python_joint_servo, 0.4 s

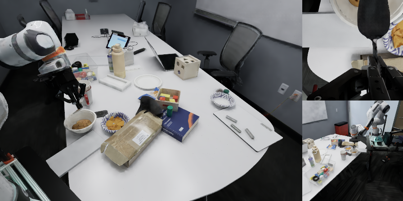R joints 106 31 -61 -135 13 131 128, 354 244 179, -3 -42 -91, 100 -9 1, 8. Camera 93 -330 639, 65 46 -61, 60 -80 3
arm.servo_j([1.844, 0.539, -1.071, -2.353, 0.227, 2.287, 2.235])
arm.gripper.move(0.008)

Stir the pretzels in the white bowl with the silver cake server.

arm.servo_j([1.528, 0.325, -0.821, -2.566, 0.526, 2.688, 1.692])
arm.gripper.move(0.000)
